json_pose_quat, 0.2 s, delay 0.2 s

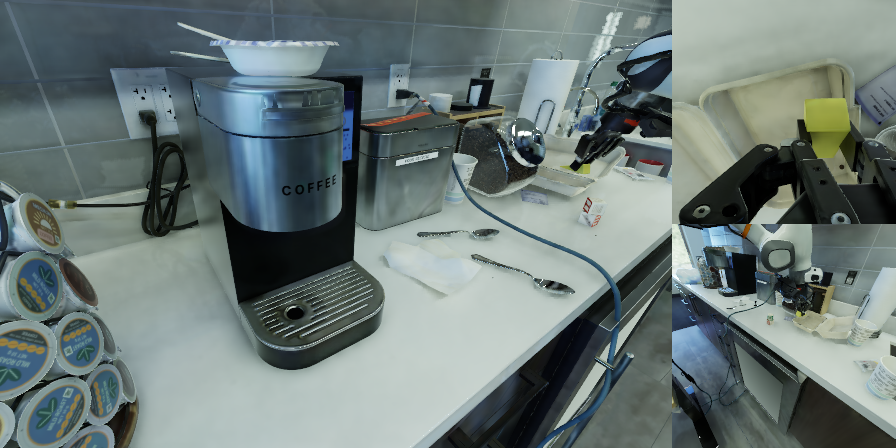R 683 -385 91, 34 -1 -94, 21 98 6, 29. Camera 347 617 367, 73 -48 -49, -55 -84 1
{"arm": {"position": [0.683, -0.385, 0.091], "rotation": [0.172, 0.107, 0.979, 0.012], "gripper": 0.029}}

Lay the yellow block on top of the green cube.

{"arm": {"position": [0.633, -0.332, 0.099], "rotation": [0.161, 0.122, 0.979, -0.004], "gripper": 0.000}}
